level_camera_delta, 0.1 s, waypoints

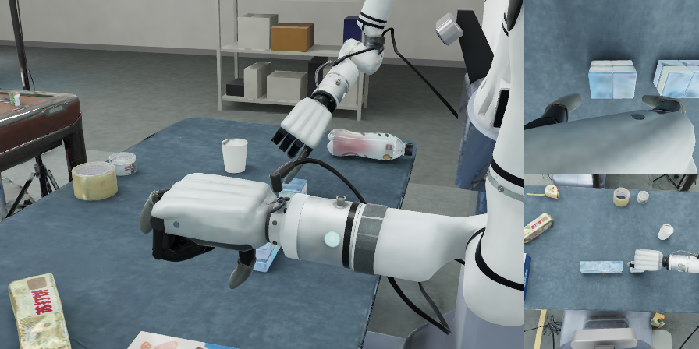R 63 399 1048, -24 97 7, -29 0 -96, 77, tips -2 82 137, -10 147 144, -16 84 81, -32 81 71, -50 77 73. L -76 295 525, -22 75 62, -86 -45 23, 98, tips 14 72 137, 26 159 141, 29 87 84, 40 81 67, 53 86 53. Camera 474, 0 36 93, 100 0 0

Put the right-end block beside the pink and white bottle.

R500530500500500500506t500500500i500499500
